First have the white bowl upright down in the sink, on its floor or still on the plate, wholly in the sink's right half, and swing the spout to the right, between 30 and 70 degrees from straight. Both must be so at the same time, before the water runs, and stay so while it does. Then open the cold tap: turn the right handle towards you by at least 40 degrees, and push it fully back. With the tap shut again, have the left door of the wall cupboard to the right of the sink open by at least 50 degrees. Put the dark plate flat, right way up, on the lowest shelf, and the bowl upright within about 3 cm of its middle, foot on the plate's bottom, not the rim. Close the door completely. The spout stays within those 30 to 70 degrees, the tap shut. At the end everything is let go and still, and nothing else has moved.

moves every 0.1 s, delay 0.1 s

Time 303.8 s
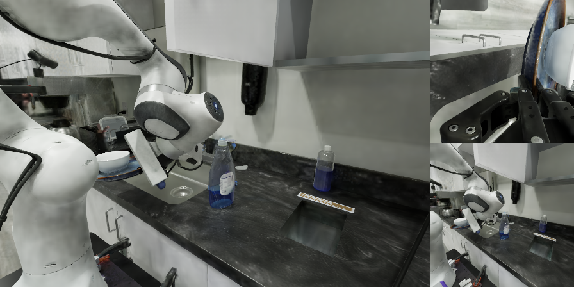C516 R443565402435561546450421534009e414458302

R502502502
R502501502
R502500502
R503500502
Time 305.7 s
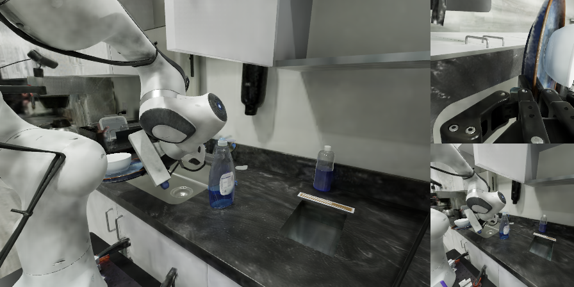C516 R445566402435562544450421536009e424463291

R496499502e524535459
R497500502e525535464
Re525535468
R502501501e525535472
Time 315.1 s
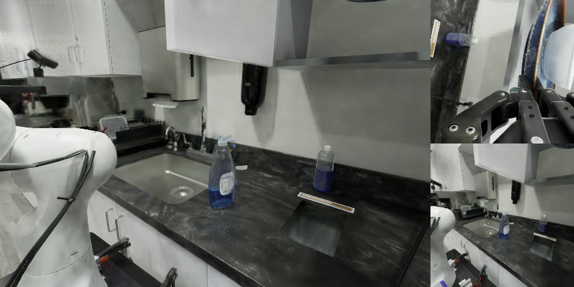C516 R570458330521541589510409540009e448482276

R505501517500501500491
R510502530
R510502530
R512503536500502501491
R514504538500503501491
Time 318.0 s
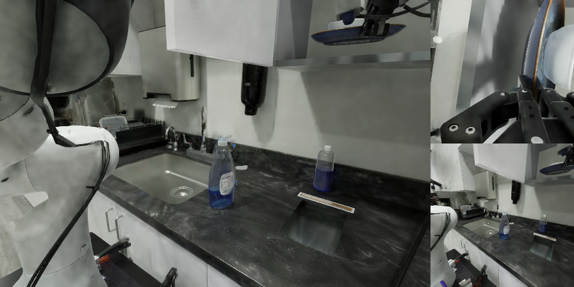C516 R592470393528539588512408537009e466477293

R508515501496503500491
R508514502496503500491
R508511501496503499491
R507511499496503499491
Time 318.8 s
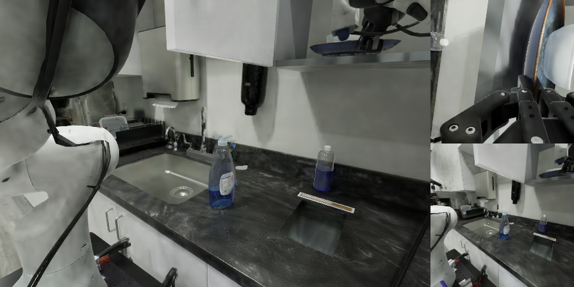C516 R593476396527540587515409538009e467477294

R506511494495502498491
R506508495495502498491
R506505495495502498491
R506503494495502497491
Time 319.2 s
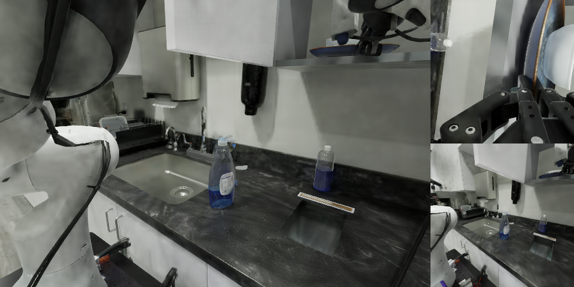C516 R593479396527541587516409538009e467477294

R506503494495502497491
R506503494496502497491
R506502494496502497491
R505502494496502498491
R504503495497502499491
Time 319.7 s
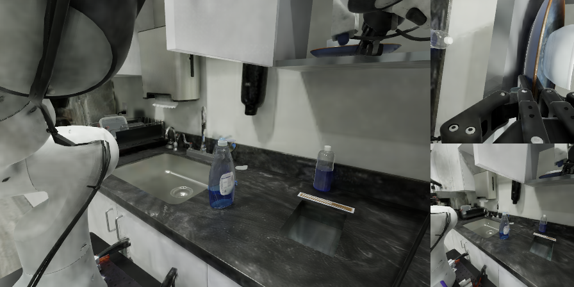C516 R593479396528542586514409539009e467477294

R503503495497501499491
R502503495
R501503496
R501504497
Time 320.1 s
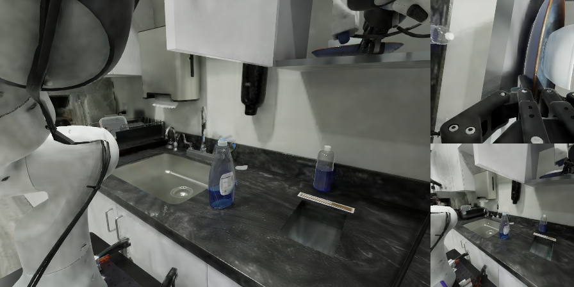C516 R594478395530543585514410541009e467476295

R500504498
R499504499
R499504499
R499504499
R499503499497499502514
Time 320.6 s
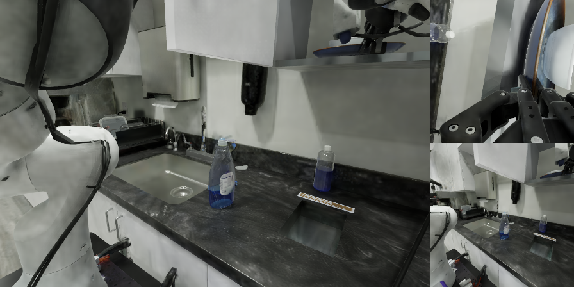C516 R595478395530543585514410541009e467476295

R499502499494499503513
R499502500494499503512
R498503503495500503500
R495501497495500504500
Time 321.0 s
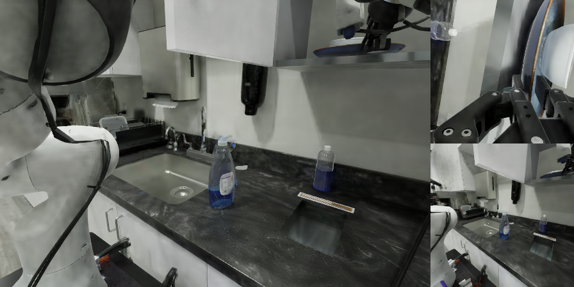C516 R595477393530546584513411544022e467475296

R492498491495500505500
R490493484494500505500
R488491479494501506500
R489484486494504506507
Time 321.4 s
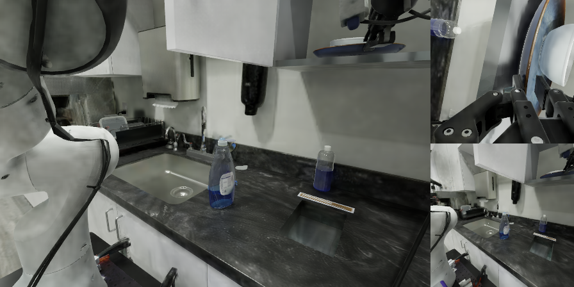C516 R595475390530549582513413547022e466473297

R491477495494507506507
R493477508495508506505
R495480517495508506500
R497491528495506506500
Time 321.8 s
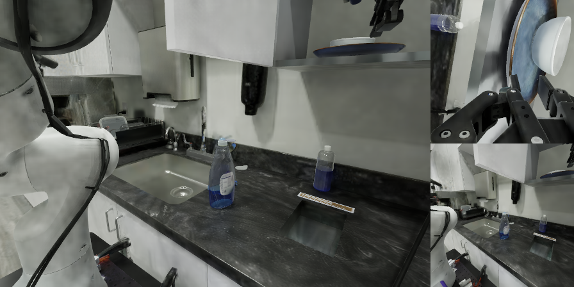C516 R594467387533552579516415550029e463470300

R501501535496504506500
R504509536496503506500
R505511533498502506500
R505510528499502505500
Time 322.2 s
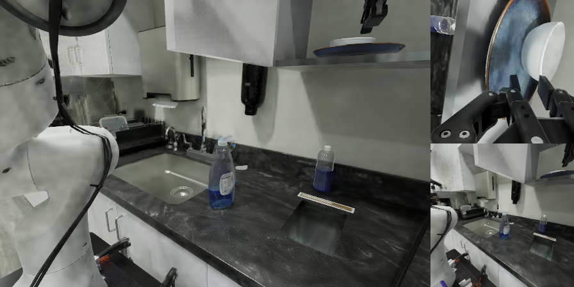C516 R594465397534556575519417553029e464467307

R504508518500502504500
R504507514500502504500
R504506513500503504500
R504506514500503504500
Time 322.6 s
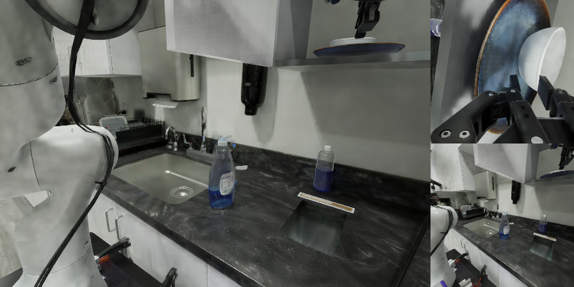C516 R595466402534557575520418554029e467467310

R503507515500503504500
R503507515500503504500
R503507514500503503500
R504507514500502503500
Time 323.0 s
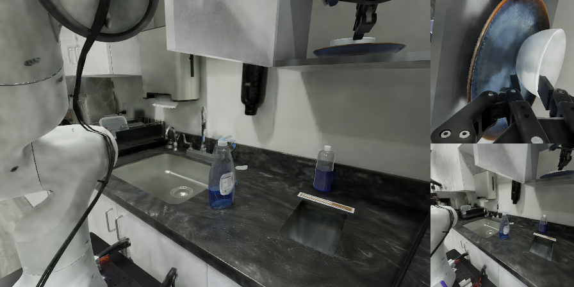C516 R595467405533558574520419554029e468467312

R503506511500502503500
R503506508500503503500
R502506506501503504500
R501506505501503504500
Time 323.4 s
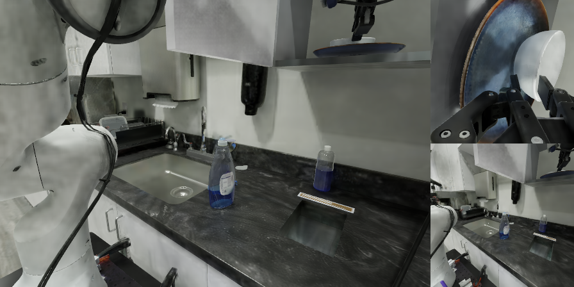C516 R596467407533558574520419555029e469467313

R501506505501502504500
R501506505501502503500
R501505505500502503500
R500503503
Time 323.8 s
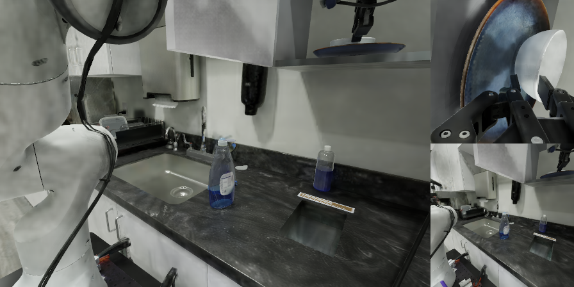C516 R596468407533559574522419554029e469467314

R500502502
hold
hold
hold
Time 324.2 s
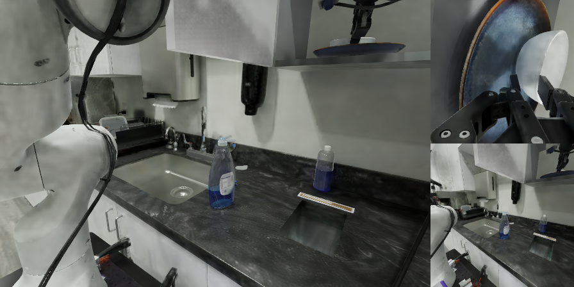C516 R596469408533559573524420554029e470468315

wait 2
R503499505
R507499511
R508503514
R507508515
R506512513
R506514511
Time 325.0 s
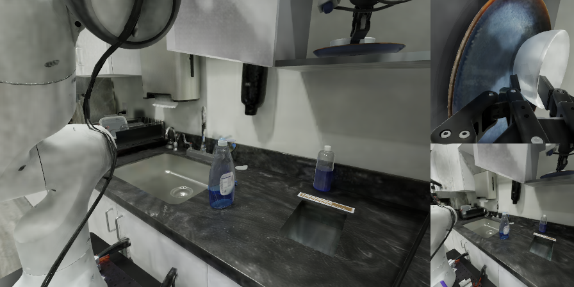C516 R598470412534560573524420555029e471468317

R505510507
R503510505
R501510500
R499510495
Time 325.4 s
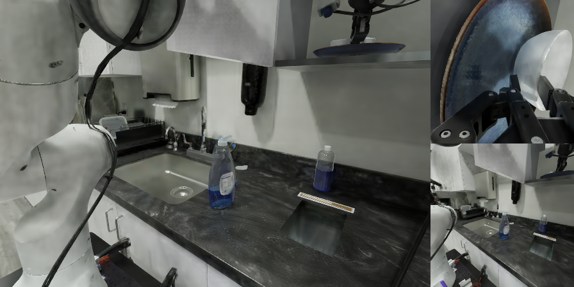C516 R599470413535559572524420554029e472468318

R498509491
R497509487
R495509485
R492507485501497501500
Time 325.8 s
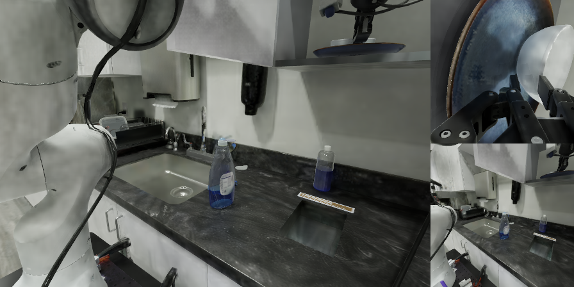C516 R600471411536560572525420554029e472468317

R489505487501496501500
R488504488502496500500
R487505489501495500500
R487505490501495500500
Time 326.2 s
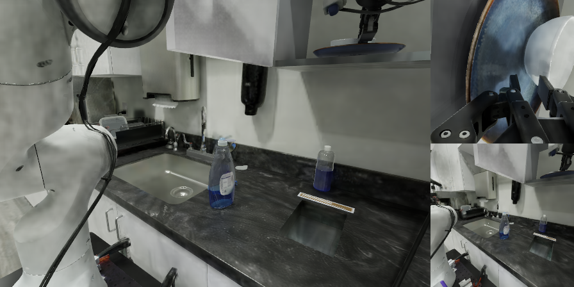C516 R600471406537560571526420554029e471468315

R487504493501495500500
R487504494502495500500
R487504494502494500500
R487504493502494500500
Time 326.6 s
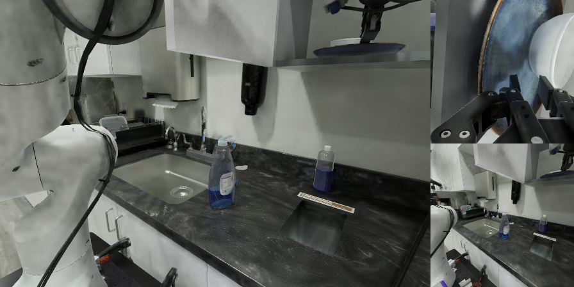C516 R599471403537560571526420554029e469468312

R488503496502494500500
R488503499502494500500
R488503502502494501500
R488503503502494501500
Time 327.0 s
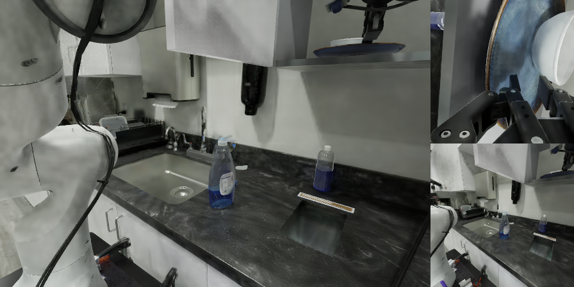C516 R599472401537560571526420554029e468468311

R488503503502494501500
R488503503502494501500
R490503501502495500500
R494502500501497500500
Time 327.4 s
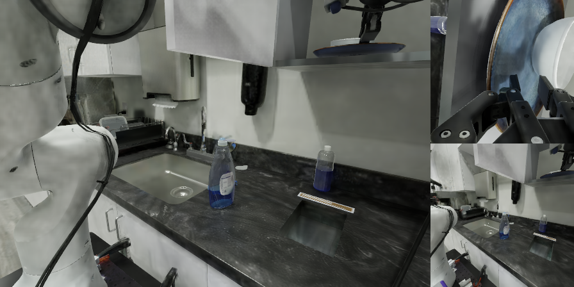C516 R597472401535559572525420554029e468468310

R497501500
hold
hold
hold
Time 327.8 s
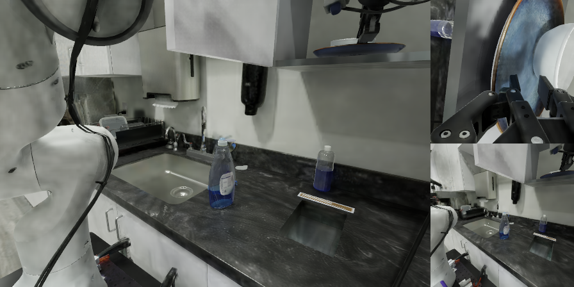C516 R596472401533559574524419554029e468468309

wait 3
R501494505501500500500
R502487511502500499500
R503482517
R505478520503501498500
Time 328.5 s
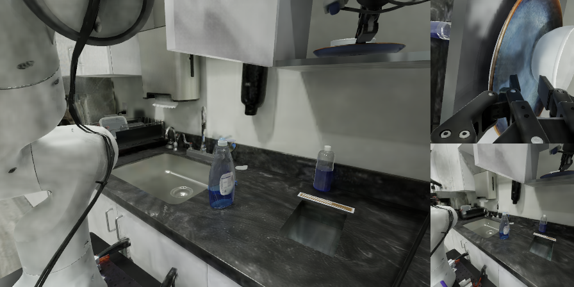C516 R595472403533558574523419553029e468468310

R507482522503501499500
R511488521503502499500
R513494520503503500500
R515496519503504500500
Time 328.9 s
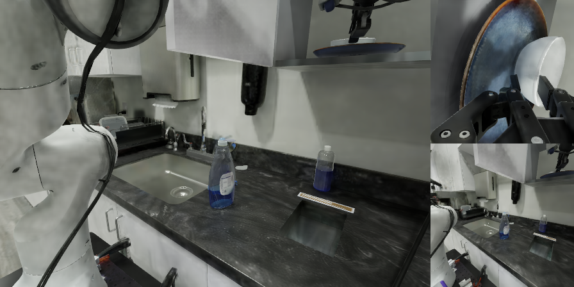C516 R595468409532556576520417553029e470468312

R514500515502504501500
R514503511500504501500
R513505507500504501500
R513505504499504501500
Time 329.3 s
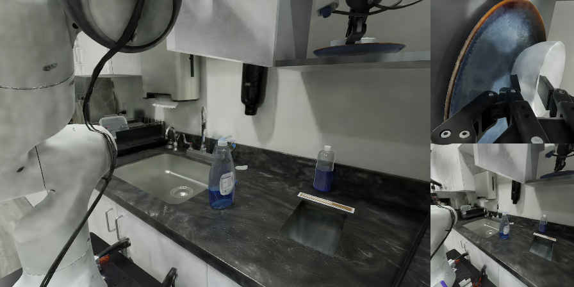C516 R596470414531557576521418553029e472469315

R512504503499505501500
R512505503499505501500
R511508503498504501500
R511510503497504501500
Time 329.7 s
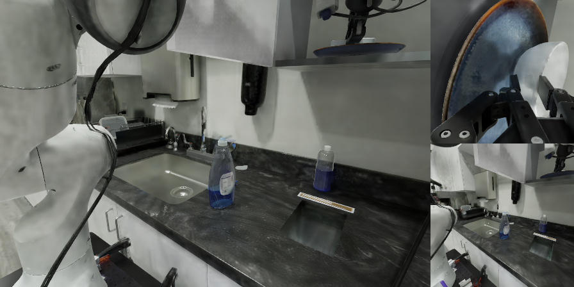C516 R596470415531557576521418553029e472469316

R511510503497504501500
R511510502497504501500
R510510501498504501500
R509509500498504501500
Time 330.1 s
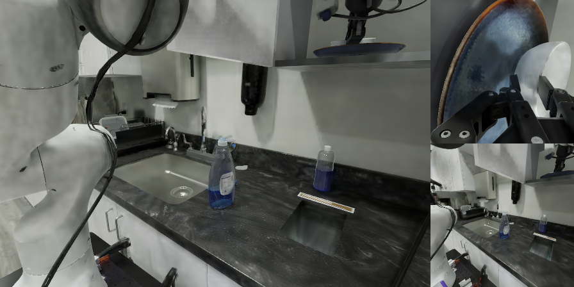C516 R597471415531557576521418553029e473469316

R509509500498504501500
R509509500498504501500
R508508500498503501500
R506504501
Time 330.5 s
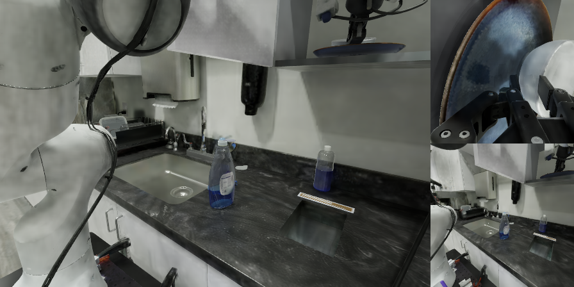C516 R598472415532558575522419554029e473469317

R504499501
R502496501
R501496501
R501496501
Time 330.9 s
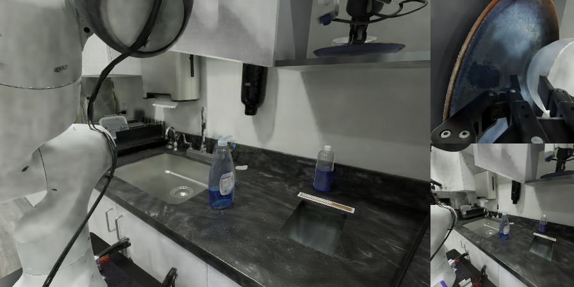C516 R599474415533560573524420555029e474470317

R501496501
R501496501
R501496500
R500497500
hold
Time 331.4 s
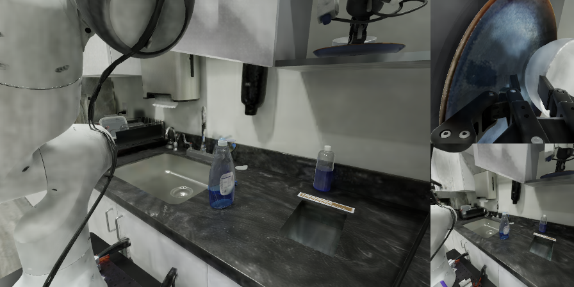C516 R599473416533559573524419554029e474470318

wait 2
R500497499
R500495499501500500500
R500493499
R499492499502500500500
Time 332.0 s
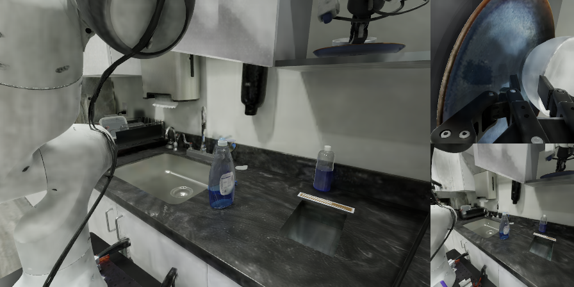C516 R600472415534559574524419554029e474470318

R498491500
R497491500502499500500
R497492501
R496494501
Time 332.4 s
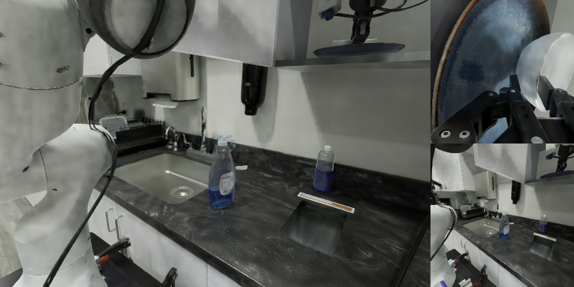C516 R600470415535558574523418553029e474470318

R496497502
R496498502
R495498502
R495498502
R496498501
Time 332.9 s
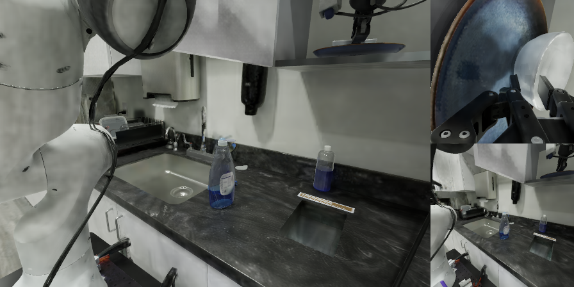C516 R600470415535557574523418552029e474470318

R497499500
R497500499
R497500499
R498500499
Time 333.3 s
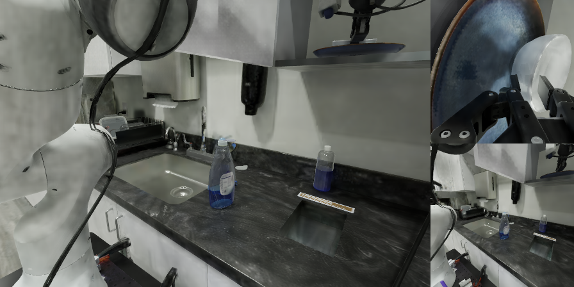C516 R600469415534557575523418552029e474470318

R498500499
R499500498
hold
hold
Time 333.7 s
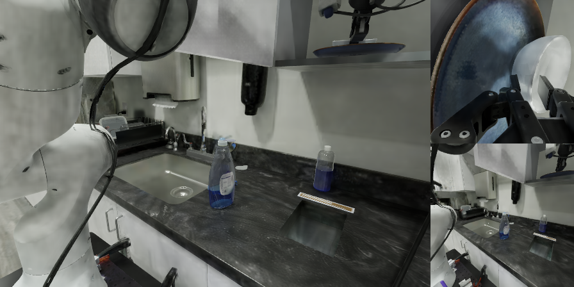C516 R599469415533557575523418552029e474470317

hold
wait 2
R500504502499500499493
R501507503499500500493
R502510504498500500495
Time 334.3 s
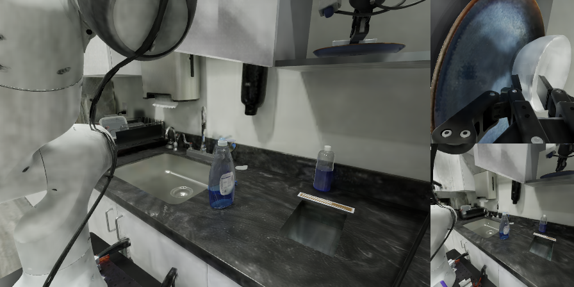C516 R599469415533557575524418552024e474470317

R503513505
R504512505
R505510504
R504508500
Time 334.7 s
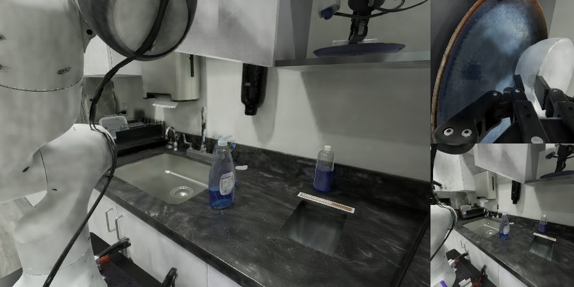C516 R599470415532558575524418552021e474470317

R503507497
R502507494498501500500
R501507491
R499507489497501500500
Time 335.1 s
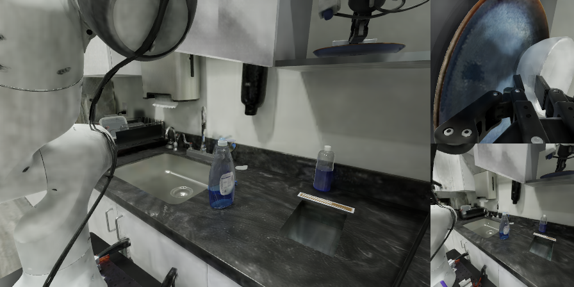C516 R599471415532558575524418553021e474470317

R498506489497501500500
R496506489497500500500
R495505490497500499500
R495505490497500499500
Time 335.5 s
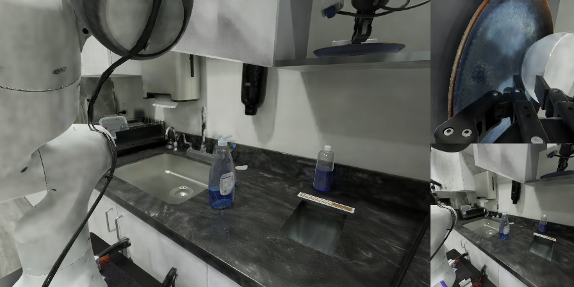C516 R599471412532559574525419553021e474470316

R494505490497500499500
R494505490496500499500
R494505490496500499500
R494505490496500499500
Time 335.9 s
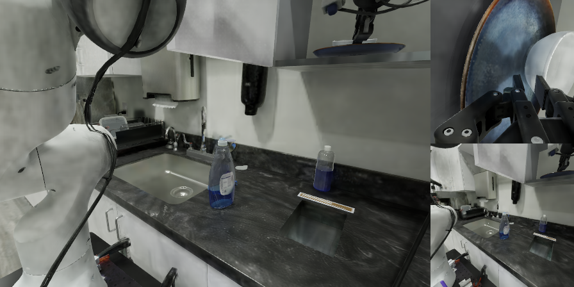C516 R598471409532559574525419554022e473470314

R494505490497501499500
R495505492497501499500
R495505492497501499500
R496505492496500499500
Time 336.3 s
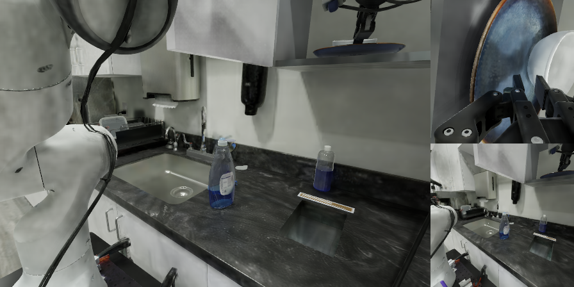C516 R597471406532560574525420554022e471469313

R496505494496500499500
R497505496497500499500
R498505497
R498505498
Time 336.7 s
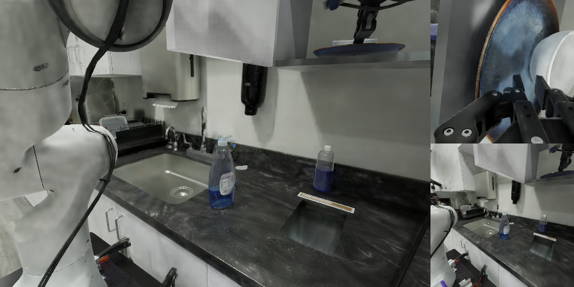C516 R596471405531560573525420555022e470469312

R498506499
R498506499
R499505499
R500503499
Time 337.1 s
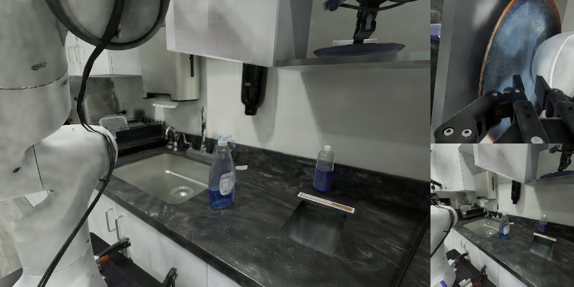C516 R596471405531561573525421556022e470468312

hold
hold
R503499500
R503499500
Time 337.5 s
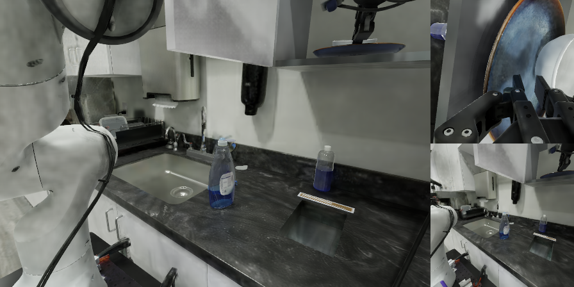C516 R595472404531562572525422557022e469468312

R503499500
R503499500
R502500500
hold
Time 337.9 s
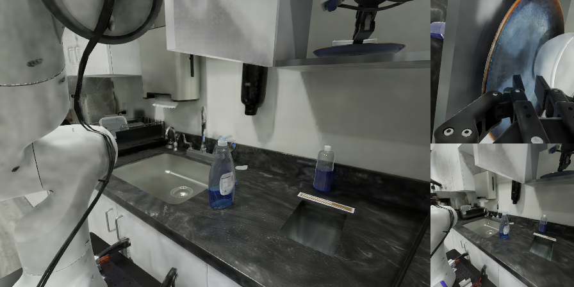C516 R595472404532562572525421557022e469468312

hold
hold
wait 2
R501491503504501499518
R503482506507502497518
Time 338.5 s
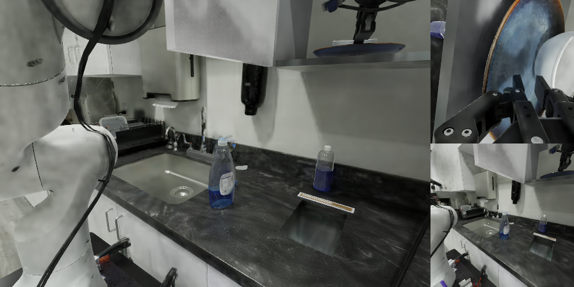C516 R596472404533561572525421556023e469468312

R503478508509502496515
R501476510509502496505
R502485513507501497500
R503493516505500499500
